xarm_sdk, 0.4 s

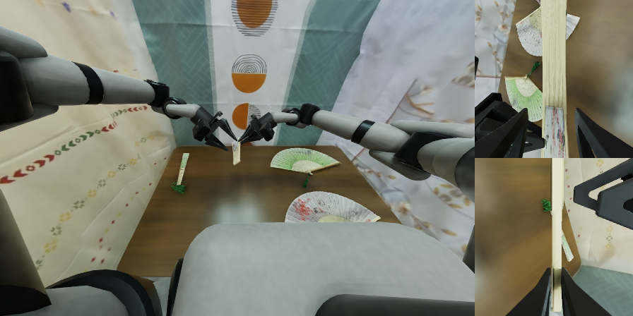R 455 40 222, -22 81 -55, 30 59 75, 9. L 399 80 257, -26 -72 -64, -27 69 -67, 43. Base. Camera 63 58 533, 70 0 -72, -1 -100 0
right.set_servo_cartesian([455.3, 39.6, 222.4, 126.3, -22.1, -179.9])
right.set_gripper_position(88)
left.set_servo_cartesian([399.3, 80.3, 256.9, -133.4, -22.0, 179.6])
left.set_gripper_position(403)
base.move(0.0, 0.0, 0.0)

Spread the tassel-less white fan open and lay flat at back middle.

right.set_servo_cartesian([452.9, 31.5, 215.6, 116.8, -29.5, -179.8])
right.set_gripper_position(0)
left.set_servo_cartesian([414.8, 89.9, 246.8, -119.3, -29.6, 180.7])
left.set_gripper_position(411)
